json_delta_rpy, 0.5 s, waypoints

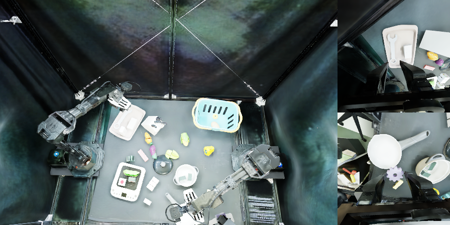R -237 -129 90, -2 1 -100, 94 33 -2, 52. L 271 282 127, 0 0 -100, -48 -88 0, 32. Camera -242 4 1248, 41 0 -91, 1 -100 1

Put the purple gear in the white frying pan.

{"right": {"position": {"x": -44.9, "y": 23.5, "z": -26.9}, "rotation": {"roll": 2.2, "pitch": 1.3, "yaw": -2.6}, "grip": 0.19}, "left": {"rotation": {"roll": 0.0, "pitch": -0.1, "yaw": 0.1}, "grip": 0.52}}
